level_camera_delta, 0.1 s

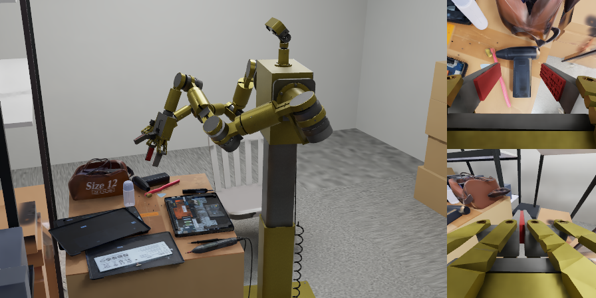R -396 757 2185, -72 31 -61, -65 0 76, 0. L -291 747 1897, -34 92 -21, -53 0 85, 64. Base. Head 0 43. Camera 852, 0 34 94, 100 0 0

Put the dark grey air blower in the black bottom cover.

R500500500500500500500 L494527501500501500503 B500500500 E500500
